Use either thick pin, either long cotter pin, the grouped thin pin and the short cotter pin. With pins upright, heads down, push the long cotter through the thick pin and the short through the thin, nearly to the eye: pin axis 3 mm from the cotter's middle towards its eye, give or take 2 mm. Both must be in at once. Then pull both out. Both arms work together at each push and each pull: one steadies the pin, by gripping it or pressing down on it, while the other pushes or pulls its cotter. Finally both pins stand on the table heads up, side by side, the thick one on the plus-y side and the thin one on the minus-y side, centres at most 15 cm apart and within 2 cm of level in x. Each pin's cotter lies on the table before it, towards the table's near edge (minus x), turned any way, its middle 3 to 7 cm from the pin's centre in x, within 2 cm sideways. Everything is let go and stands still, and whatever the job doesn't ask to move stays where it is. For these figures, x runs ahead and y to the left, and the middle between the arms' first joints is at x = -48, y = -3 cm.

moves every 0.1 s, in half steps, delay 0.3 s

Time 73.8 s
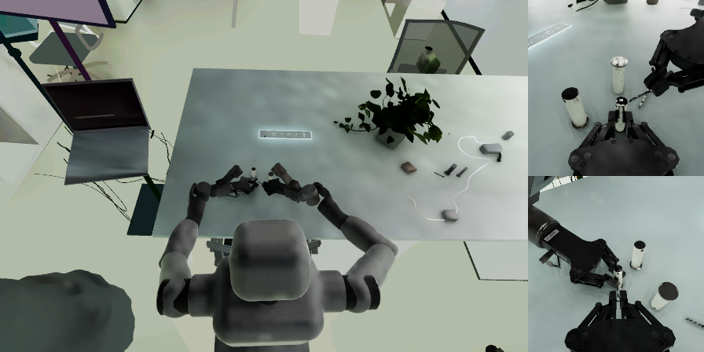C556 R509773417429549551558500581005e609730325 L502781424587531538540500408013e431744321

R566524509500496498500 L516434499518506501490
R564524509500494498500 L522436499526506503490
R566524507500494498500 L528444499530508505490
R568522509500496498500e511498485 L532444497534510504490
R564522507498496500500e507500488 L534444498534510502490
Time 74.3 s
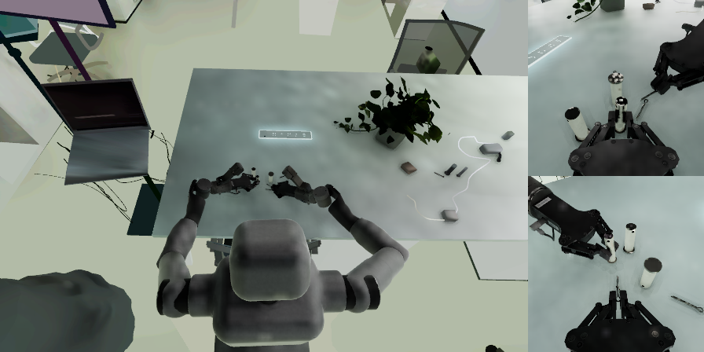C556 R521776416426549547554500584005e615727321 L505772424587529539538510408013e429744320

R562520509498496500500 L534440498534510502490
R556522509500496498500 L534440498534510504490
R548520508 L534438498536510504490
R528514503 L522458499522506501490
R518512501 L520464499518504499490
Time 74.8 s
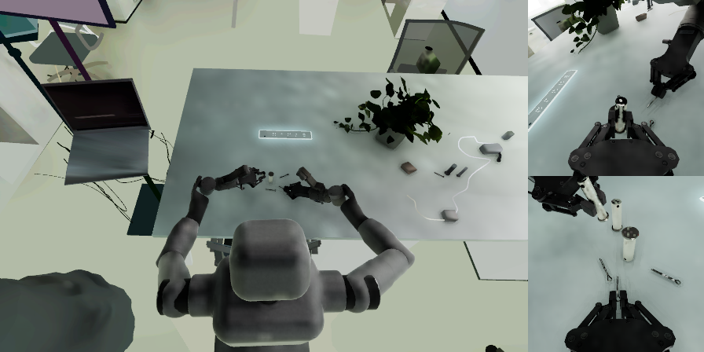C556 R535781417424549542549500587005e617726319 L512760423590522539529538412013e429743321

R512512499500498500500 L522462499522506501490
R514514499 L524458497522508501490
R508510502 L514470499514504501490
R500506500 L512476499512502501490
R498506500 L512476499512504499490
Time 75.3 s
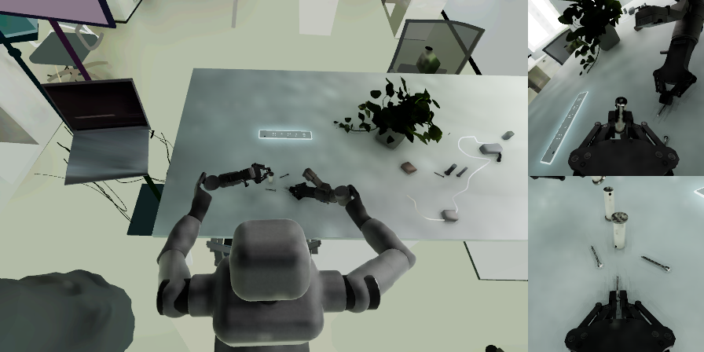C556 R540784418424549542548500588005e617726319 L517752423591517538523555420013e430742322

R500506500 L512474499512504499490
R502506500 L510478500510502500490
R500506498 L510480500510502500490
R500508498 L512478497510504500490
R500508498 L512478499508504500490
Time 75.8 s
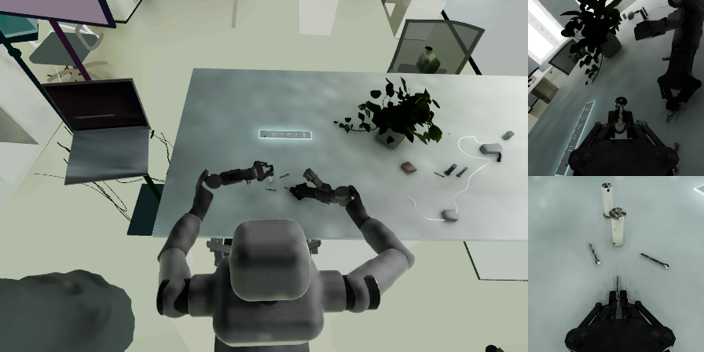C556 R541785418424549542548500588005e617726319 L519748423592515537521561424013e430742324

R500506500 L508482500506502500490
R500504500 L504488500
L502492498
L502492498
L502492500
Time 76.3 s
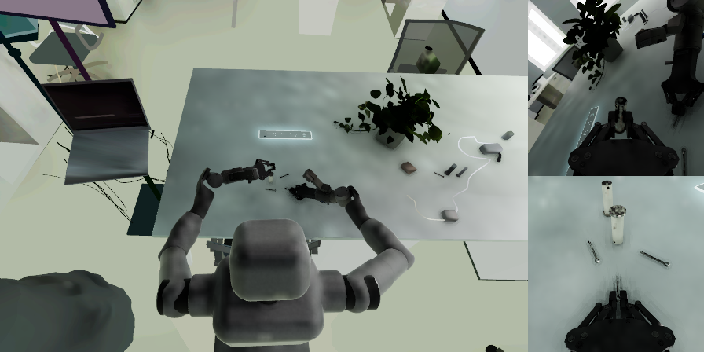C556 R541786418424549542548500588005e617726319 L521745423592513536519565427013e431741325

L502492500
L500494500
L500496500
hold
hold
hold
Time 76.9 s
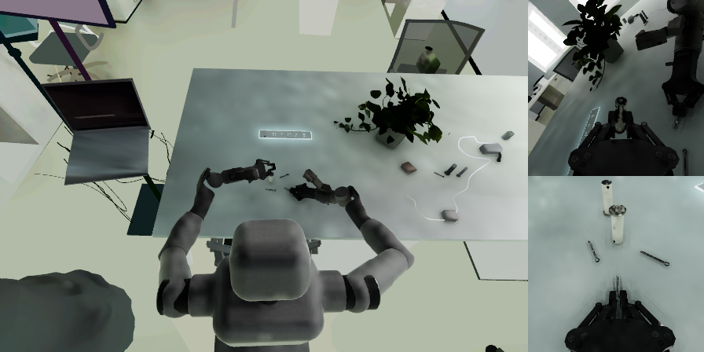C556 R541786418424549542548500588005e617726320 L521745423592513536519566427013e430741325

R500498500500500500539 L500498500539504516490
R500498500500500500539 L500498500577510531490
R498470500496498500529 L502500496590514536490
R494442502494498502510 L500504498590514536490
R490420510492500506500 L498504500582512532490
R489422513486500507500 L498502500571510529490
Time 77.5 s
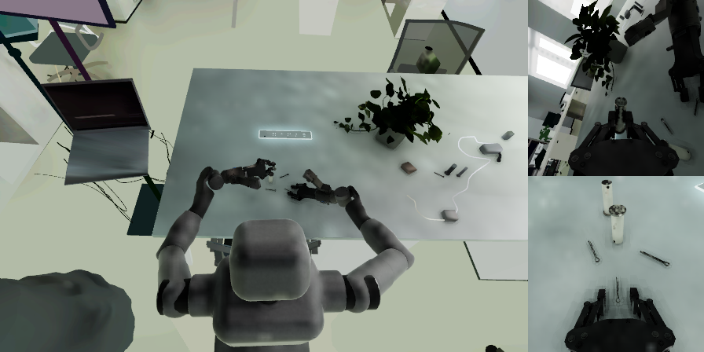C556 R540785417424550540548502588042e617725320 L522744423592512537502593464013e429739326

R489434513488498505500 L498500500555508522490
R487432515488498507500 L500498498555508522490
R482428511484498509500 L500500502561508523490
R487428515484498507500 L500500500557508523490
R487428515484498507500 L500502500559508523490
